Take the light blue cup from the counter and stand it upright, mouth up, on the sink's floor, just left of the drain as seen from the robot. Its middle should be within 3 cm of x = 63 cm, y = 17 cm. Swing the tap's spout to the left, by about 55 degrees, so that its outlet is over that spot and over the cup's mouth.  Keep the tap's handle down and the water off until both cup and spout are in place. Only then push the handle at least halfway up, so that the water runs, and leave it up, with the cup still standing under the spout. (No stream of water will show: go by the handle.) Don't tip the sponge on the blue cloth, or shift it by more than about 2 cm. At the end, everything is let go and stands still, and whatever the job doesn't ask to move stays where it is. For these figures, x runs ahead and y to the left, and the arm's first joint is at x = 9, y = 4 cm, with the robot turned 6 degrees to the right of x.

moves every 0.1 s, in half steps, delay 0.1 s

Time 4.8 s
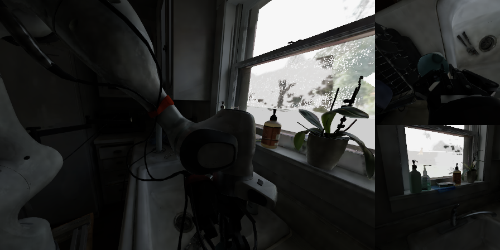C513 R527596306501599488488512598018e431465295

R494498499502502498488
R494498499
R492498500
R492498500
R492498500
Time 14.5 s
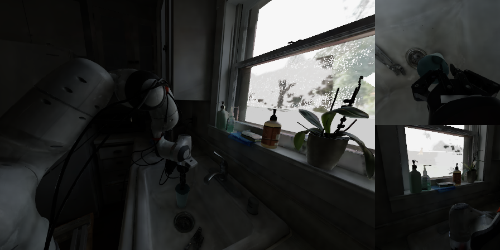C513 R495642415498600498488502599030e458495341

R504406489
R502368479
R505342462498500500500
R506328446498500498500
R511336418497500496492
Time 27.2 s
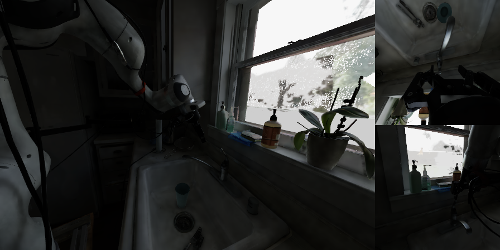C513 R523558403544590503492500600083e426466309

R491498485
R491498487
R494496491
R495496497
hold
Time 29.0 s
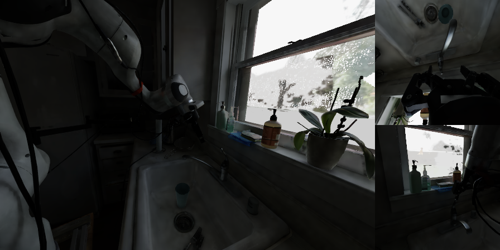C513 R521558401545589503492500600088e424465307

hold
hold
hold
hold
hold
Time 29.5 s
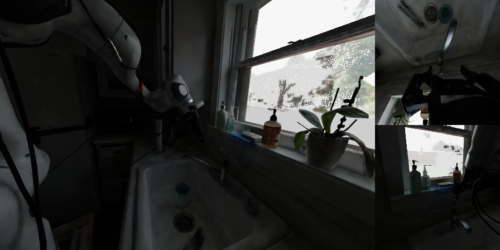C513 R522558401545589503492500600088e425465307

done
